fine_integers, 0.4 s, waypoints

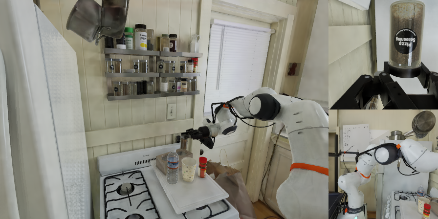R 652 -156 270, 40 91 -7, -91 40 4, 44. Camera 28 553 659, 74 -64 -23, -65 -76 1
65244,-15600,26960,-9152,14621,9021,4360

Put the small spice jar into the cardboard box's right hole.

66412,-15820,25194,-9669,14399,8873,347
